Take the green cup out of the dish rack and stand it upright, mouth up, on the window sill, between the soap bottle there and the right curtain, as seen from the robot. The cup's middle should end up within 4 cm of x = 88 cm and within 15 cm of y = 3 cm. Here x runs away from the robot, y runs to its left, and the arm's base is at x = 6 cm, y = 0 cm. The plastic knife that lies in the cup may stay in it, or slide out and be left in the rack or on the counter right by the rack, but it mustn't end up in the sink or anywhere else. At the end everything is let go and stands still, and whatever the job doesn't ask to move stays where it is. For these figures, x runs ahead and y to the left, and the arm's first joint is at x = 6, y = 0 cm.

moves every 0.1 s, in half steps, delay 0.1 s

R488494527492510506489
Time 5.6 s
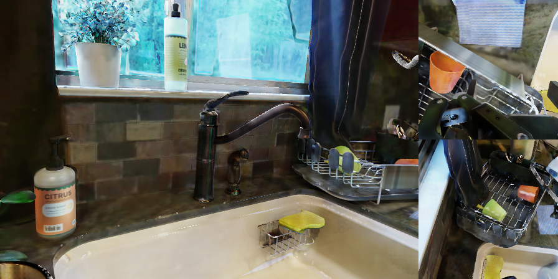C511 R636527418509598520424520439089e650424293

R478490554484520513489
R478490557482520511491
R472492576477524512500
R469496586473528514500
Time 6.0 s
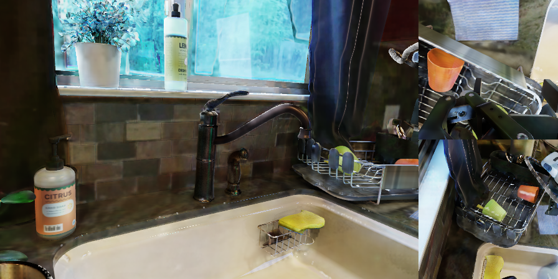C511 R634525422504599516419513443078e648423299

R473498575477524512500
R471500583476526513500
R469504586471528515500
R473502572477524512500
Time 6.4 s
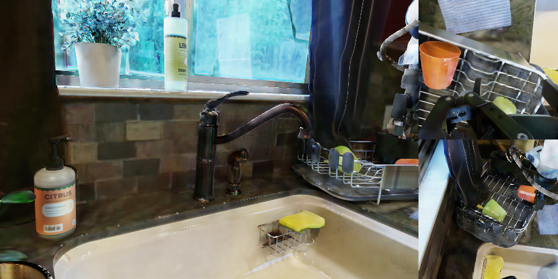C511 R630525432498600505412500453078e643424314

R473506582476526513500
R469512586473528514500
R472508573477524512500
R474514580477526512500
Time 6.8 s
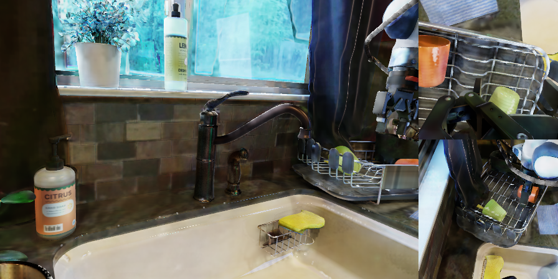C511 R626526441490599494407488464078e637427329

R477516577477526512500
R478516573477526512500
R486510556484518507500
R489510551486516507500
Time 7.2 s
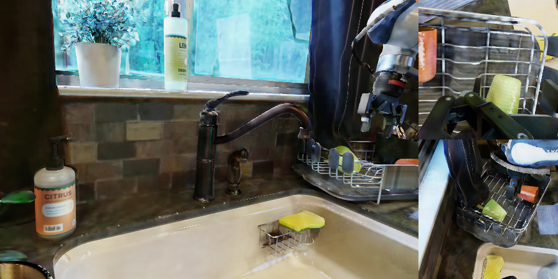C511 R622529450483598487405480477078e633433342

R488508542486514507500
R486504538486514507500
R489504535488512508500
R490504531489510507500
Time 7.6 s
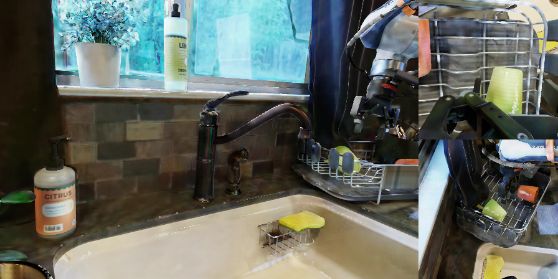C511 R620531456479596483404476483078e631439350

R490504528490510505500
R489502525490510505500
R488502524490510505500
R489500522490510505500
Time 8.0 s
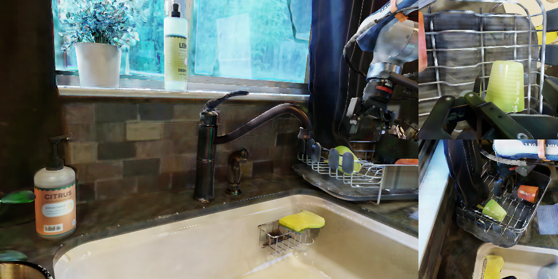C511 R619533459476595481404474487078e631442355

R491498516493508505500
R492496512495506503500
R495494506495504503500
R495492503495504503500
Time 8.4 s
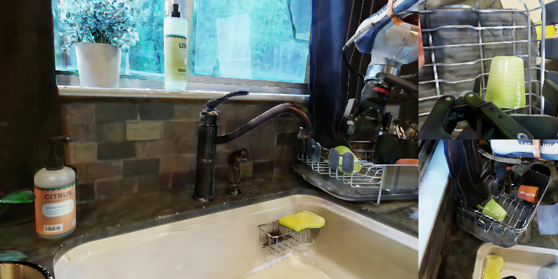C511 R619534461475595479404472490078e631445358

R495492503
R495494503
R496496502
hold
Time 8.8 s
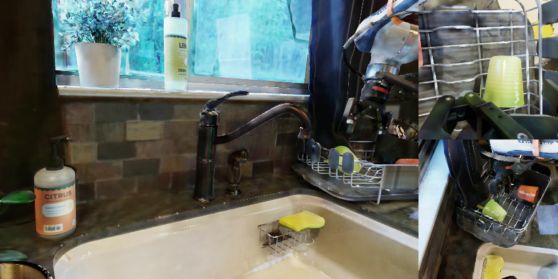C511 R618533461474594478405471492078e631445358

hold
hold
hold
hold
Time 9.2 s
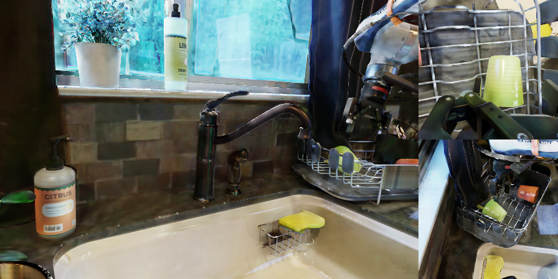C511 R618533462473594478405471492078e631446359

hold
R492526506503502500500
R481554513503504500500
R474578518506506500500
R474590518506506500500
R478586510504504498500
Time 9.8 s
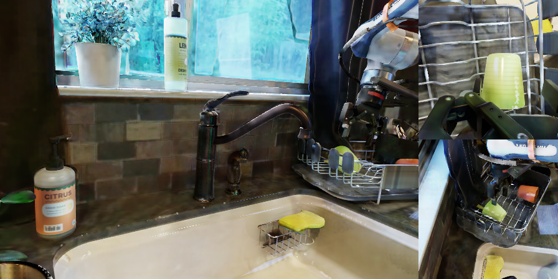C511 R615539463472593478405470494078e630448361

R483572504504502498500
R486554501505502497500
R489538501507502498500
R490530499507502498500
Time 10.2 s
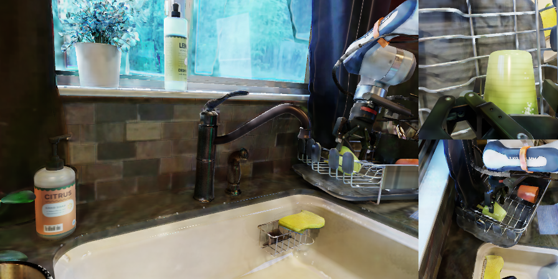C511 R613549464472593477405470495078e629451364

R493526499507502498500
R494526498507500498500
R494526498507500498500
R494528498505500497500
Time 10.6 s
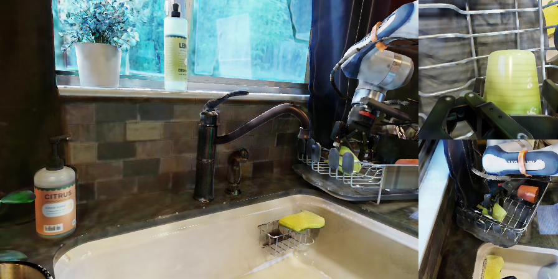C511 R612552464472593478405470495078e628452364

R494528498505500497500
R496524499507500498500
R498518499507500498500
R498512499507500498500
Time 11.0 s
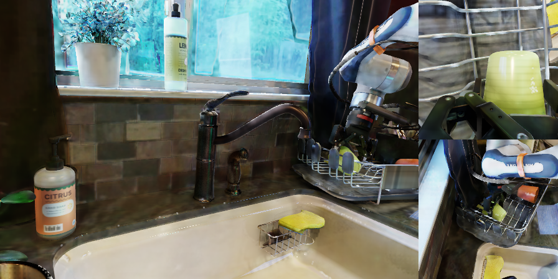C511 R611555463472593478405470496078e628452364

R498508499507500498500
R498506499507500498500
R500506497
R501504496
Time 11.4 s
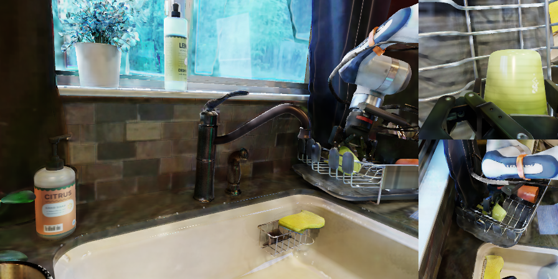C511 R611556464472594479405471496078e628452364

R502500494
R504494493
R504492493
R504494495
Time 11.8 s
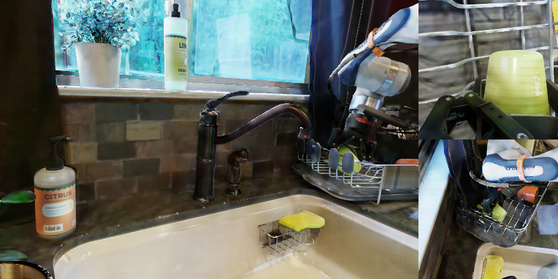C511 R610557463473594481404471496078e627451364

R504496498
hold
hold
R500504503
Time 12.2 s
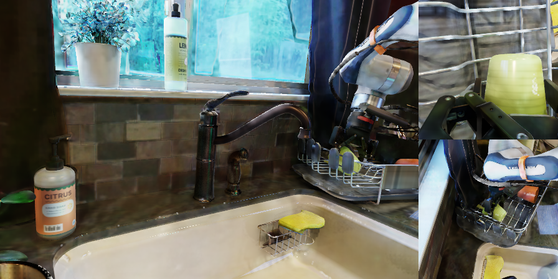C511 R611556463473594481404471495078e627450363

R497502503
R497502503
R499502504500500500460
R499502504500500500460
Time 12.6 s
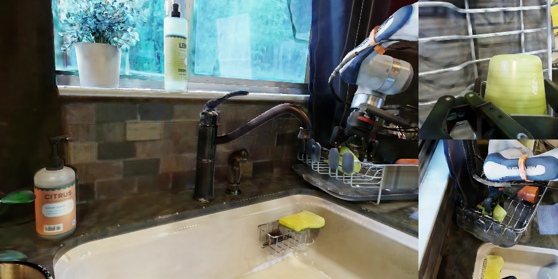C511 R611556463473594481404471495077e627450363

R499502504500500500460
R500502503500500500460
R500502503498500499460
R500502503498500499460
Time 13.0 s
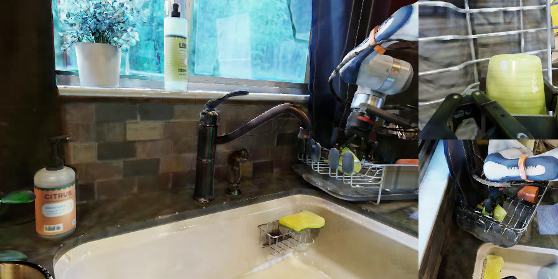C511 R611556463473594481404471495067e627450363

R500502503
R500502503
R500502503
R500502503
R502488507
R504474508
R507474495
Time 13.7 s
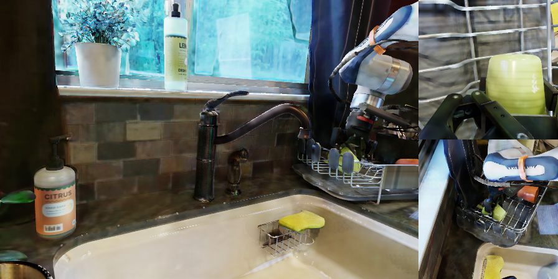C511 R610555463473594481404471494067e627451363

R511476478
R517482449
R519482425
R523482402
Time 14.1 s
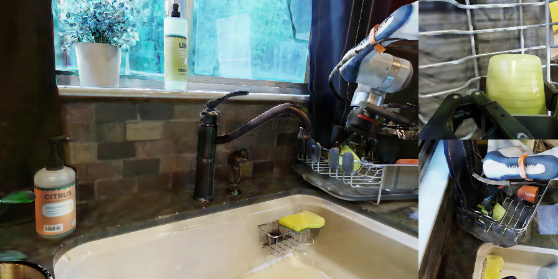C511 R611554463473594481404471495067e627450362

R525480390
R525470390
R522462390
R517434415508496499490
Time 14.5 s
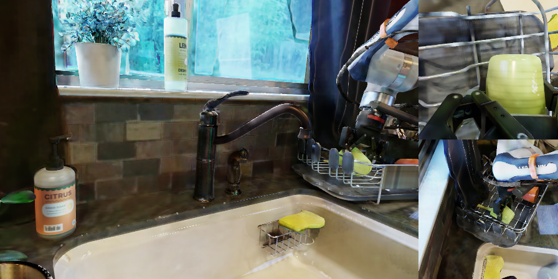C511 R614553452473594479404471496067e629443355

R512412437514496496490
R505392460528494492490
R502382473540494487490
R498380477547496485490
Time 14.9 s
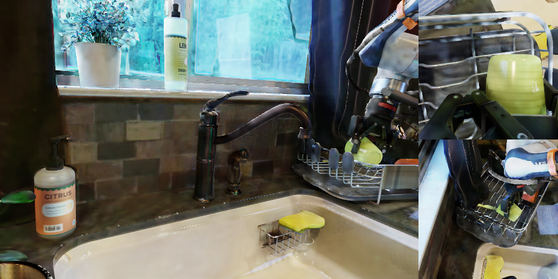C511 R616542448475596486404474492067e631435345

R497380476548498483490
R485384477550500487490
R477388481552500489490
R458398488552500491490
